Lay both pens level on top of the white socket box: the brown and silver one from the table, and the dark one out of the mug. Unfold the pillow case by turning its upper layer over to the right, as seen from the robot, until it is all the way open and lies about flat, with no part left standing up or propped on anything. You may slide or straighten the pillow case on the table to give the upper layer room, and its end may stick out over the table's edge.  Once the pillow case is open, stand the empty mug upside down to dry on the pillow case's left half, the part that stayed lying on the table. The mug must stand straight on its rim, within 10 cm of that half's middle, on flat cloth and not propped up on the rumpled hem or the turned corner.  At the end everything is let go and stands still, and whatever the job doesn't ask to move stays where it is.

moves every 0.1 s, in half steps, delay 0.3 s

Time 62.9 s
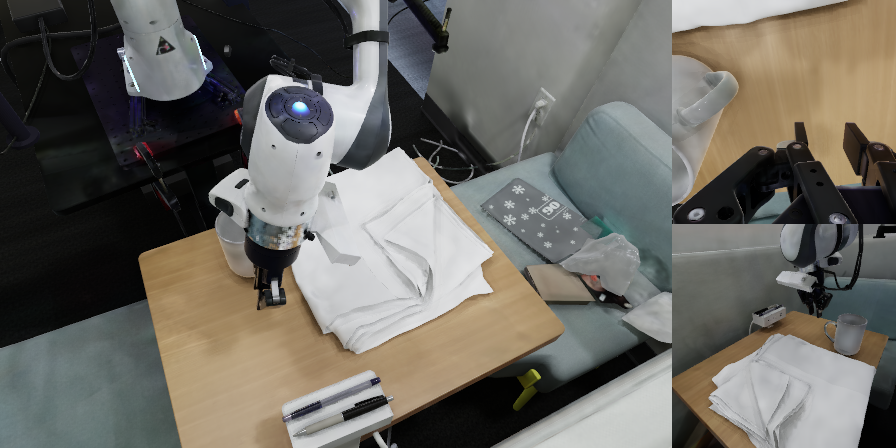C552 R472654334477597495523500403033e485521435

R467438628507500497500
R464478630506500499500
R469502604
R478526559e478472508
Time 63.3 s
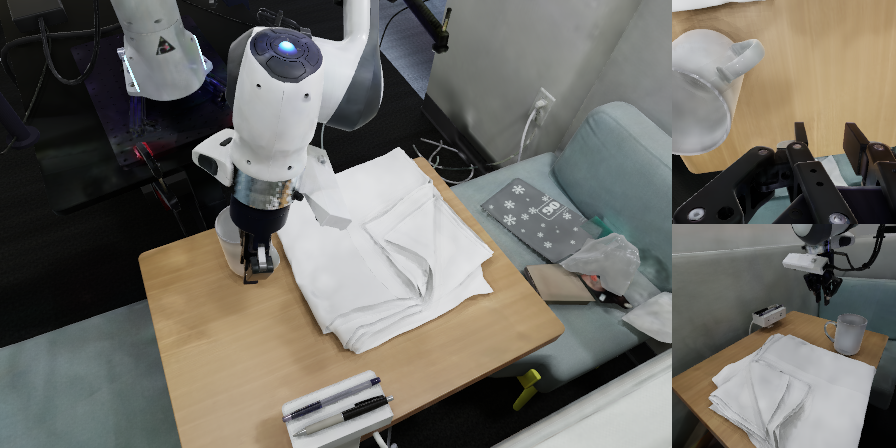C552 R468640341476597492524499403033e482513444

R491540523e494494480
R500536498
R507536487496504497500
R510534482496506497500
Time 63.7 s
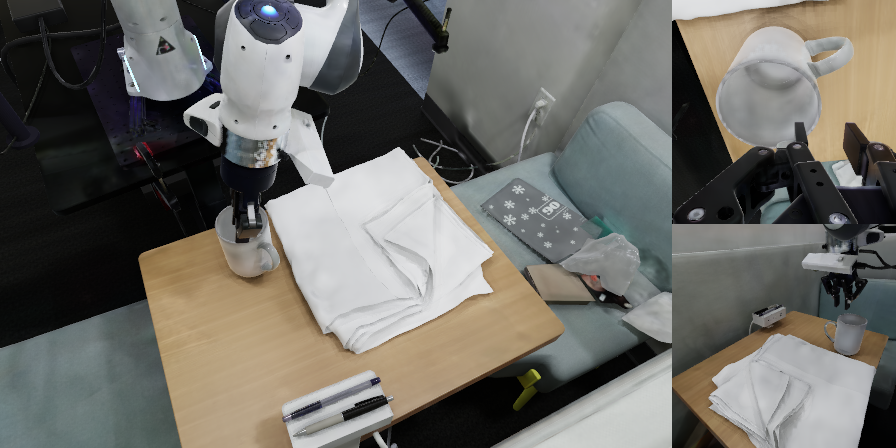C552 R464641357475597496526502403033e478505452

R514534482495506495500
R516524481495504495500
R516522479
R514520478
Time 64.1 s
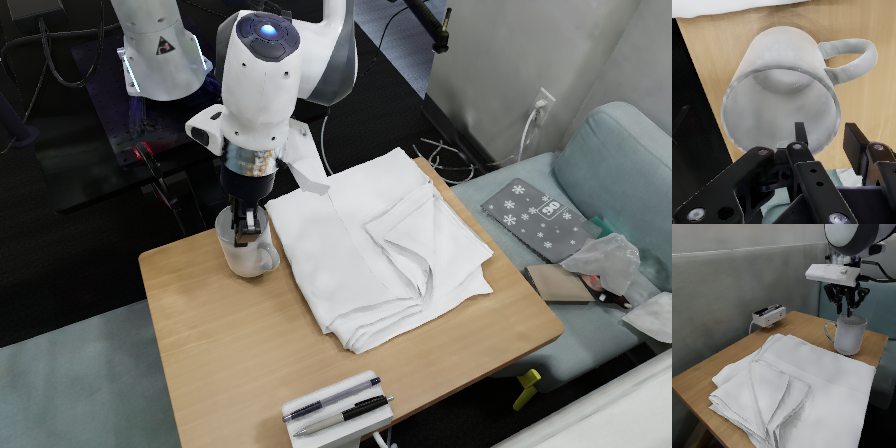C552 R462647359475597496526503403033e478506449

R514522478
R511522478
R509524475
R509524475
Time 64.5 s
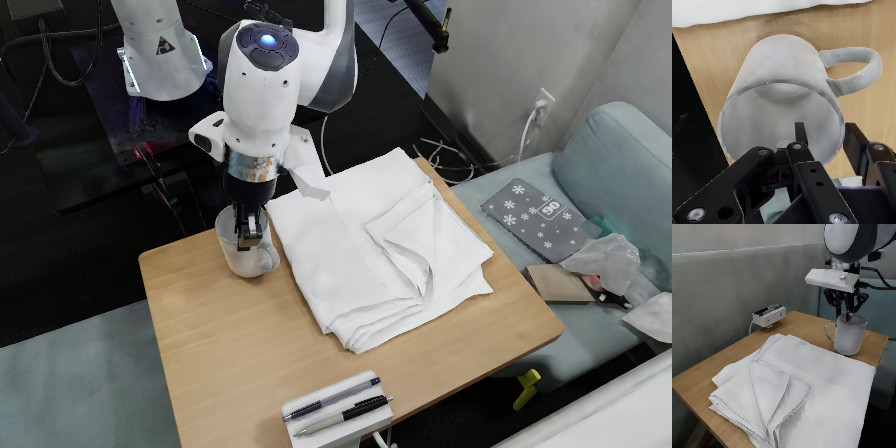C552 R463650359476597496525502403033e478507446

R507518475
R507514475
R505512474
R505510474
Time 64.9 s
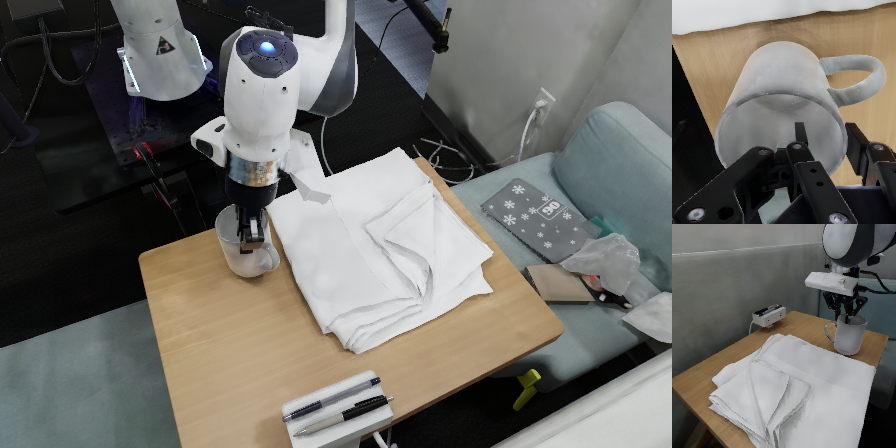C552 R463653359477597496524502403033e479508445

R503510476
R503510476
R502510478
R501508484
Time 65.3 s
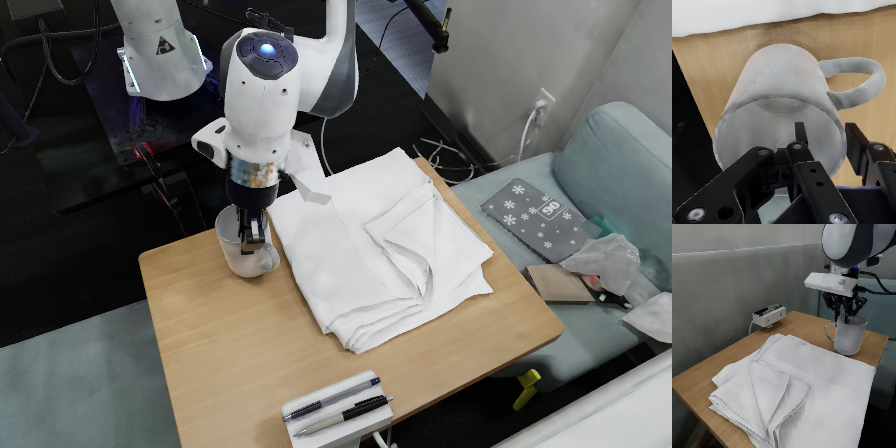C552 R464653359478597496524502403033e479508444

R500504492
hold
hold
R501498504
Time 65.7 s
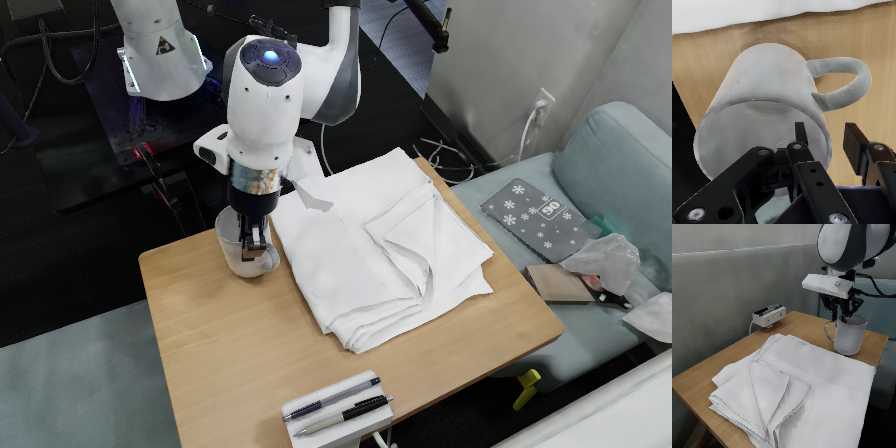C552 R464654356477597494524500403033e480510443

R503496505
R501496504
R501496504
R501496504
R501496504
R501496504
R501498504
R503498505
R501498504
R501498504
R501498504
R499498504
R497498504
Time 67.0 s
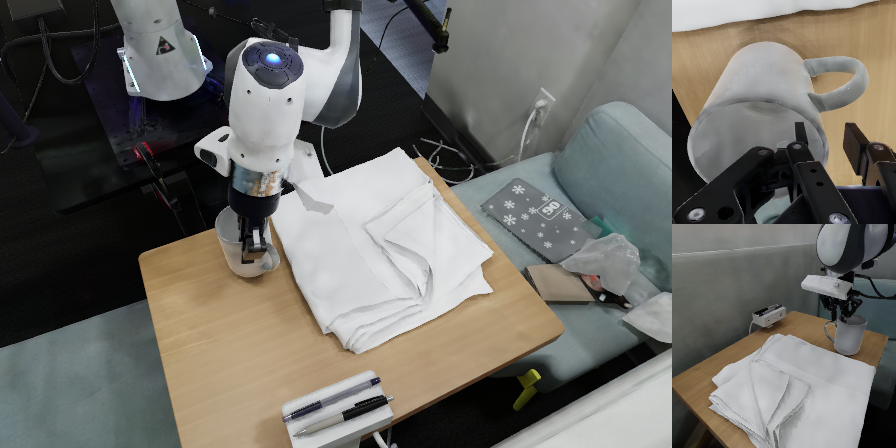C552 R464654356476597494524500403033e481511443

R497500504
hold
hold
hold
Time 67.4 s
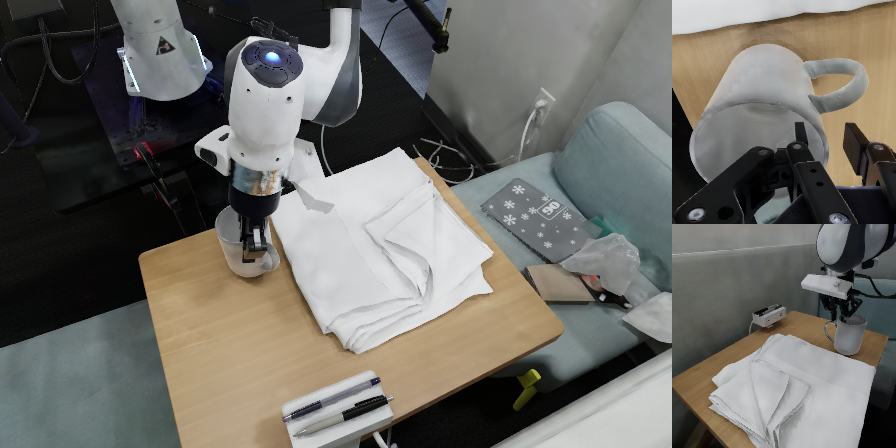C552 R464654356477597494524500403033e481510443

hold
hold
R498500498500500502467
R498498498500500502467
R498498498500500502470
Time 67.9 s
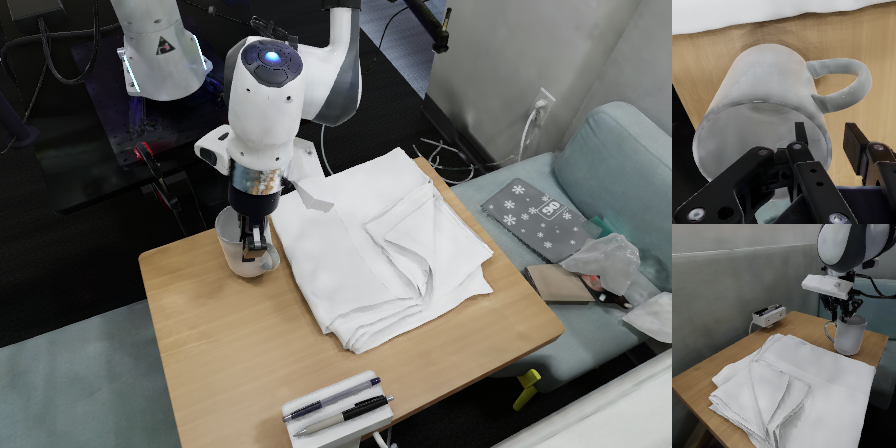C552 R464654356477597494524500403033e481510444

R498500498500500502479
R498500500502500502488
R498500498502500502493
R498500498502500502493
